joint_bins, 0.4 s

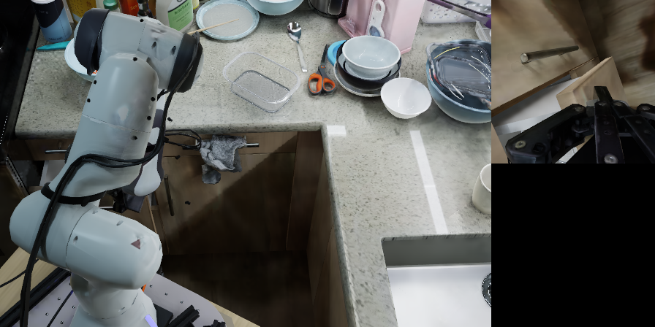R joints 5 49 22 -133 -129 147 50, 347 222 -189, 36 -5 -93, -93 -12 -35, 0. Camera -286 -434 1137, 53 27 -81, 45 -89 0

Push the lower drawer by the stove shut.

126 140 134 138 93 102 165 1
